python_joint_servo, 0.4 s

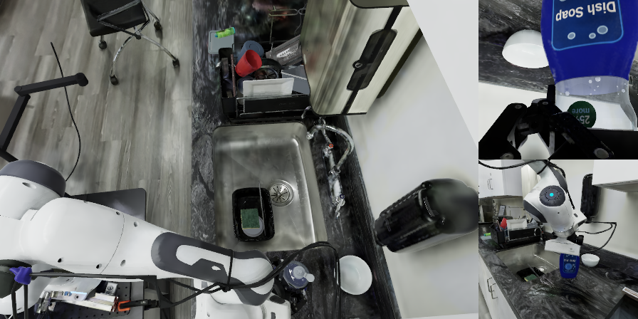R joints 3 16 -18 -120 89 147 -114, 678 -109 188, 69 34 -64, -43 90 1, 69. Camera 515 -189 1085, 5 45 -89, 99 -12 -1
arm.servo_j([0.045, 0.284, -0.308, -2.092, 1.553, 2.565, -1.989])
arm.gripper.move(0.069)

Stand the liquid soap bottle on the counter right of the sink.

arm.servo_j([0.049, 0.279, -0.308, -2.098, 1.546, 2.573, -1.985])
arm.gripper.move(0.078)
